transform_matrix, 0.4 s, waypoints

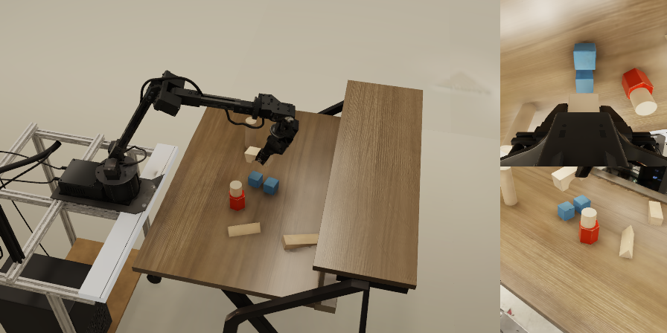R 351 94 110, -33 9 -94, -28 -96 0, 29. Camera 548 -877 1057, -17 69 -70, 97 23 0
matrix: 0.904 -0.275 -0.327 0.351 -0.259 -0.961 0.093 0.094 -0.340 0.001 -0.940 0.110; gripper: 0.029

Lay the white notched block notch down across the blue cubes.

matrix: 0.833 -0.284 -0.475 0.365 -0.241 -0.959 0.150 0.087 -0.498 -0.011 -0.867 0.088; gripper: 0.017
